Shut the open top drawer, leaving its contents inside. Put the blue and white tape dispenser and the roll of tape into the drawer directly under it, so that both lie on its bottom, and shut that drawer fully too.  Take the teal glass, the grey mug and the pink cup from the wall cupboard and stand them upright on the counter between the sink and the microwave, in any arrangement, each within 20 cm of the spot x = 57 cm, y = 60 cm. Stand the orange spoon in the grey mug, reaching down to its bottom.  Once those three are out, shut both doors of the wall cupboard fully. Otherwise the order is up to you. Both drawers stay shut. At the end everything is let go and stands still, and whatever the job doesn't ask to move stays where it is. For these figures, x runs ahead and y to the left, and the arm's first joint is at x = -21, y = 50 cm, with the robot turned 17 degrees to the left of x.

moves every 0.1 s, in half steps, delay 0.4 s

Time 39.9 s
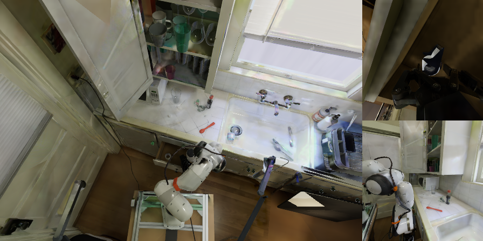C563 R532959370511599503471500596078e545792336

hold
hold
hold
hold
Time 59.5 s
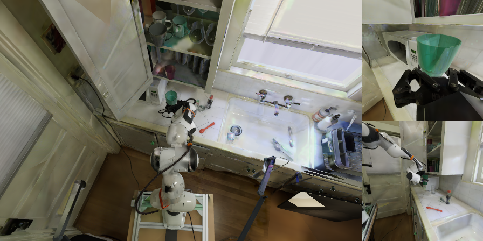C563 R481820454458530586590502543073e494724314

R514620510500504493490
R511594505500504493490
R507568500500504493490
R505550497500504493490
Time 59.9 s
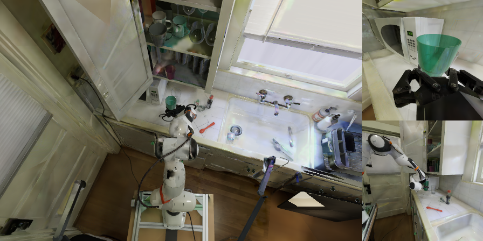C563 R480847459457530585590503544073e495736331

R505534494500504493490
R506524491500506493490
R506516488500506493490
R505514487500504493490
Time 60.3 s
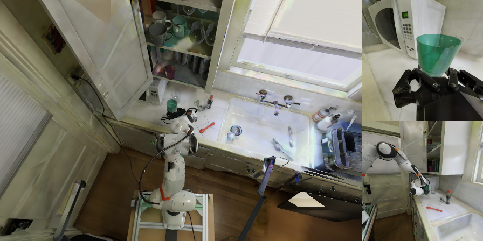C563 R481858460457530585590503544073e495743338

R507516485500504493517
R506518484500504493517
R504518485498504494517
R501514484498502497510
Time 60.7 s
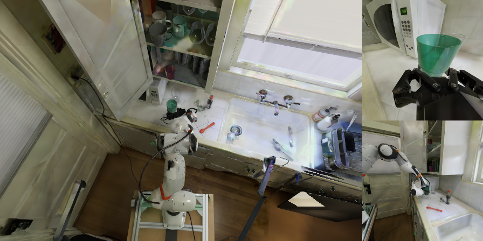C563 R481860461458529586590503544073e495745339

R501510484
R504510485
R504510485
R502508486
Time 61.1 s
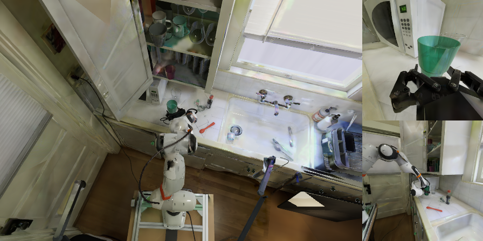C563 R481861461459530586590501543089e495745340

R499504488
R498500494
R498496497
R499494498
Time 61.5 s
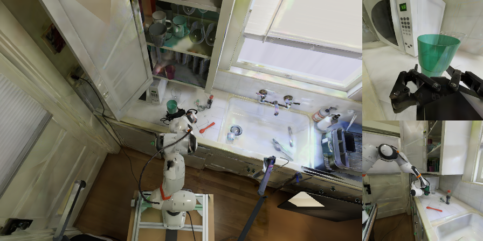C563 R481862460460530586591501542090e495745340

R502494499
R502494499
R502494499
R500496497
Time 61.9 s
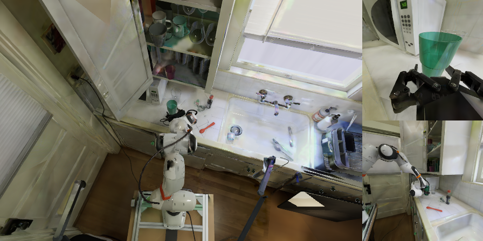C563 R481862459460531586591501542090e495745340

hold
hold
hold
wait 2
R508496487
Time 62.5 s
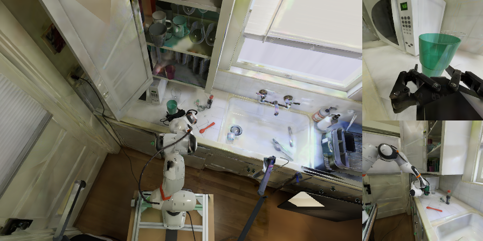C563 R481862459460531586591501542090e495744339

R516492471
R530480445
R538468422
R530424418
R519386420
R500346434
R485322444
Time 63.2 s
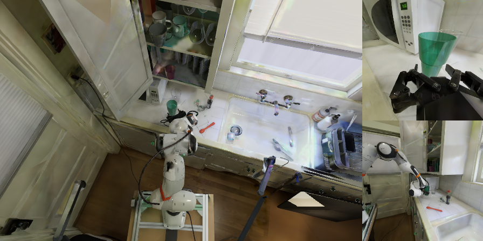C563 R484862455461532586591501541090e495742337

R480316451
R475316454
R473320462
R475324468
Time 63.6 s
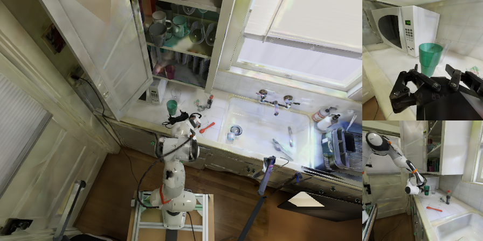C563 R488847446462530587592499540090e496731325

R482328488
R487332506
R497340537
R505344565
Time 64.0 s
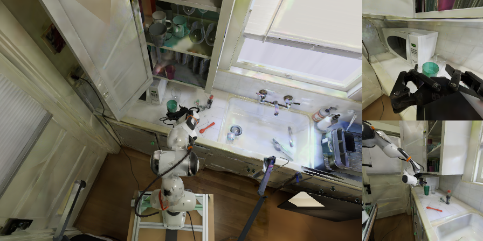C563 R485815442461529587591500541090e493719303

R512362600
R517376625
R520406635494502499500
R523430643494504499500
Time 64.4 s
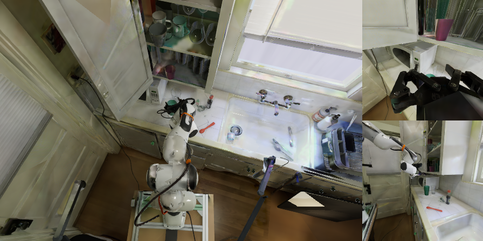C563 R483792442459529587591500542090e492715291

R521460627493504497500
R520478611493504497500
R514492583496504498500
R513500560
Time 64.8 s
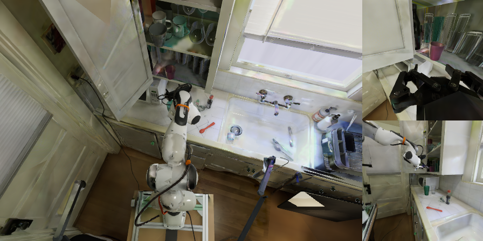C563 R485771454459528587590500543090e491715293

R510504542
R509504533
R508502529
R508502529
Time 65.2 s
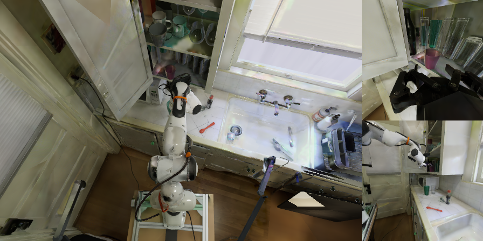C563 R487766465459529586590500543090e492718301

R506502525
R503504518
R500504510
hold
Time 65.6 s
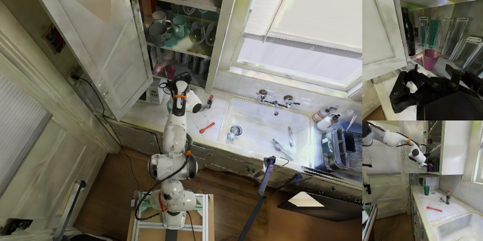C563 R487766467460530587591500542090e492718303

hold
R502498496
R502498496
R501498494
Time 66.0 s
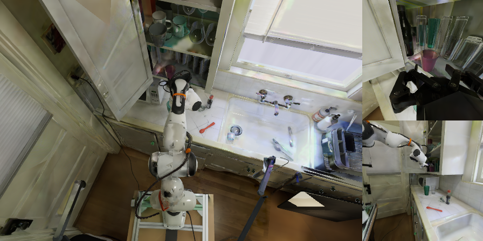C563 R488767470461531587591500541090e492719306

R501498494
R499498496
R498498494
R498498494
R498498494
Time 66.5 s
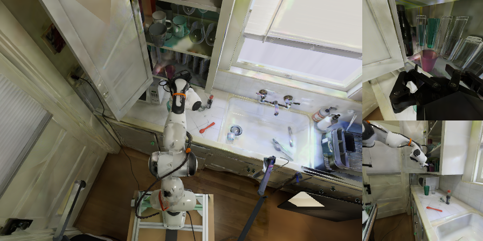C563 R488767471461531587591500541090e492720307

R493504507
R488510521
R478518542
R473526563
R471530577
R473534583
R475530579
R479524571
R484518560
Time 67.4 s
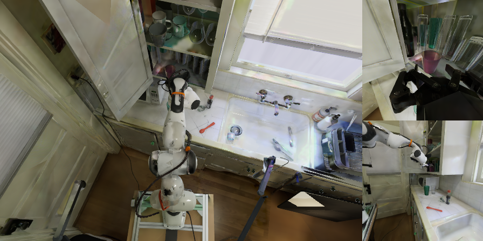C563 R485768474460531586591500542090e492721309

R489514550
R492510537
R495508528
R497506520
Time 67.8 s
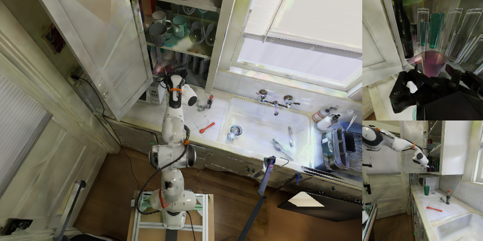C563 R481772482459531586590501543090e491725317

R497506517
R496506515499500498460
R496506512499500498460
R499504508500500500460
